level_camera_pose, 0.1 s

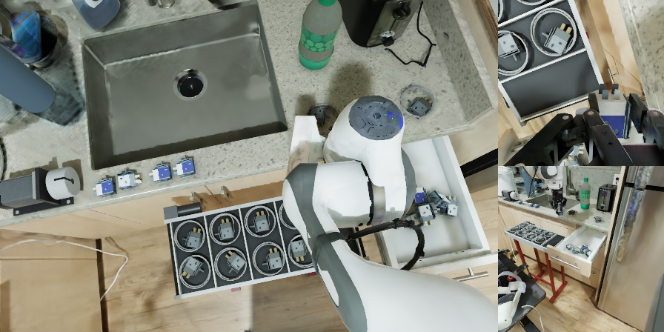R 140 785 189, -1 100 1, 17 -1 98, 36. Camera 850, -6 97 26, 100 6 0
R535696297499600501517499598036

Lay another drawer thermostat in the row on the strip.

R516688297500600500507500600000
